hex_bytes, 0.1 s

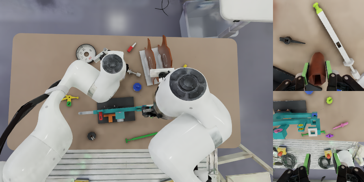R 126 689 -24, 2 98 -20, 100 0 9, 48. L -40 971 142, 0 100 0, 72 0 69, 33. Camera 1020, 6 99 8, 100 -6 0

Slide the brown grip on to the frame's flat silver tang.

80080080080080080066A8107E978C7F97FA801FFD
